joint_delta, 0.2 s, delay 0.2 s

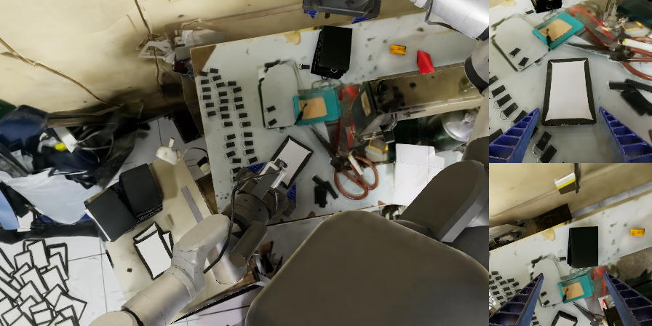R joints -27 -76 13 -88 -67 86 -24, 372 -505 192, 15 -20 -97, -82 -57 -1, 83. L joints -63 18 -98 -83 13 14 45, 244 -198 29, 8 -78 -62, -99 -11 0, 83. Camera 179 -5 1042, 14 -15 -98, -74 -67 0

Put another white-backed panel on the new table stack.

R500500500500500500500501 L530629535345461565485501
